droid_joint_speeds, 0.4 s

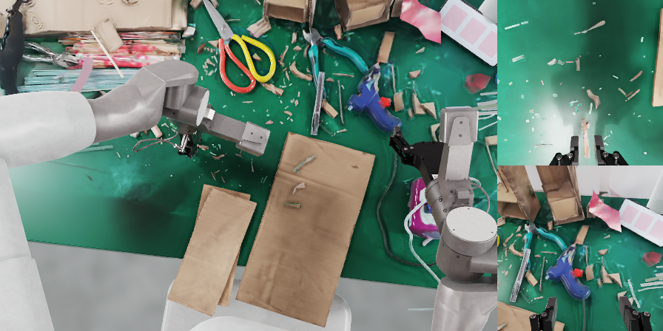R joints -8 13 1 -126 6 61 8, 462 -224 176, 79 14 -59, 17 -99 -1, 70. L joints -90 28 129 -82 -35 32 -43, 435 172 17, 0 -1 -100, -99 15 0, 17. Camera 110 18 1125, 26 4 -97, 15 -99 0

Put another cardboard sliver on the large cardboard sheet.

[0.00, 0.00, 0.00, 0.00, 0.00, 0.00, 0.00, 0.00, 0.11, 0.02, -0.10, 0.04, 0.12, 0.03, -0.03, 0.85]
